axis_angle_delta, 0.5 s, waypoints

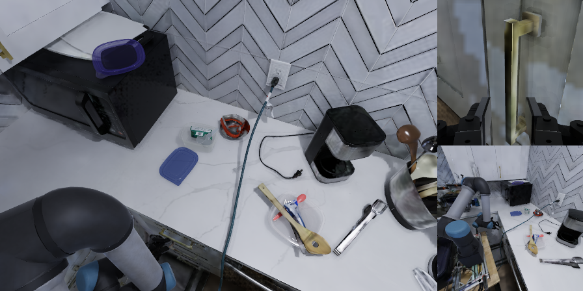R 273 286 -119, 66 -34 -67, 71 0 70, 28. Camera 157 12 827, 53 24 -81, 41 -91 0

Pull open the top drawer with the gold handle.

position: 2.3 -1.1 -2.4; rotation: 0.65 -0.46 -0.60 0.2
